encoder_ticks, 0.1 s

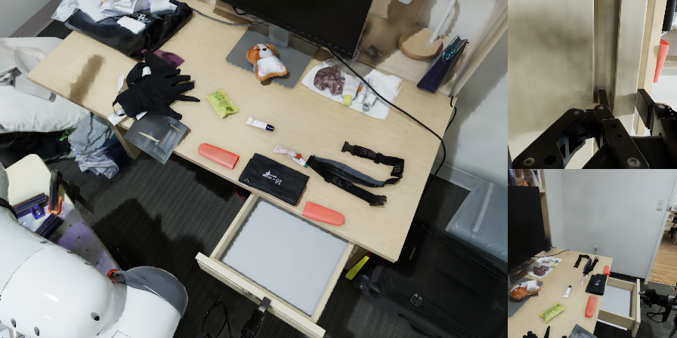R joints -66 89 -10 -87 98 80 -84, 341 -357 -116, 96 29 -2, 2 1 100, 33. Camera 231 -433 931, 30 34 -89, 74 -67 0
1294,3063,1930,1058,3166,2962,1087,33

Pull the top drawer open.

1294,3068,1928,1063,3159,2950,1090,33
